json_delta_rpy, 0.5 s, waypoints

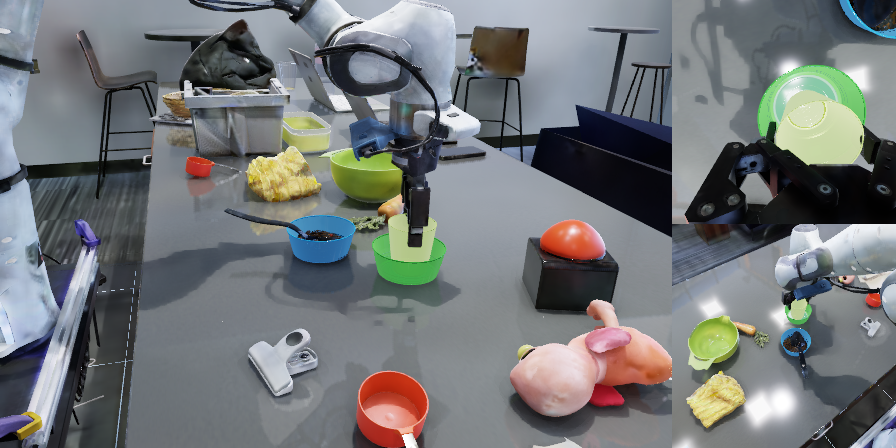R 610 -85 68, 0 1 -100, 27 96 1, 75. Camera 265 -880 435, 25 89 -38, 96 -26 1

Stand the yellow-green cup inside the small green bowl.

{"arm": {"position": {"x": -0.9, "y": 1.2, "z": 1.8}, "rotation": {"roll": 0.1, "pitch": 0.3, "yaw": 0.5}, "grip": 1.00}}
